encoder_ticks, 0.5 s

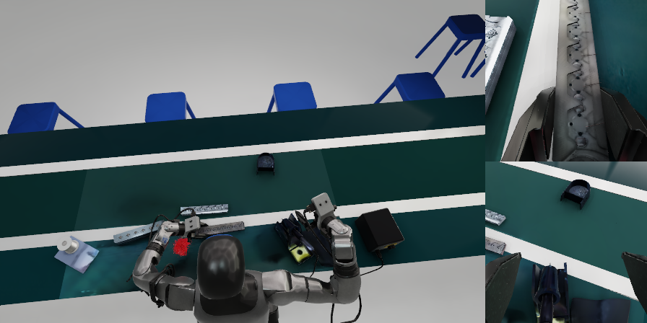R joints 12 -76 -73 -21 73 81 35, 233 -275 264, 76 32 -57, 38 -93 -2, 82. L joints -40 59 -49 21 -34 -11 -57, 264 95 15, 6 -83 -55, -100 -6 -1, 35. Camera -98 -43 1153, 51 -3 -86, -9 -100 -2
2181,1187,1212,1808,2878,2965,2450,82,1588,2717,1492,2282,1658,1926,1405,35

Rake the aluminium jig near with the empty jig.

2181,1187,1212,1808,2878,2965,2450,82,1591,2714,1483,2287,1655,1929,1403,0
